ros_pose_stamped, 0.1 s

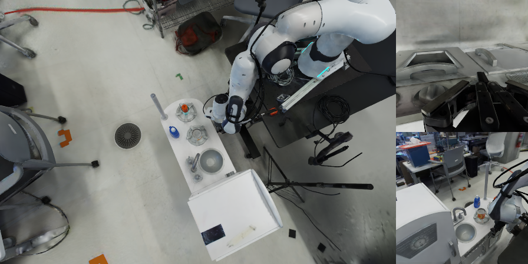R 489 65 -29, 4 25 -97, -4 97 25, 0. Camera 742 315 1256, -9 -22 -97, -93 38 0
pose: {position: {x: 0.4895, y: 0.0654, z: -0.0291}, orientation: {x: -0.015, y: 0.992, z: 0.126, w: 0.023}}
gripper: {position: 0.0000}

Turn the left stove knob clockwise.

pose: {position: {x: 0.4923, y: 0.0665, z: -0.0292}, orientation: {x: -0.015, y: 0.992, z: 0.125, w: 0.023}}
gripper: {position: 0.0002}
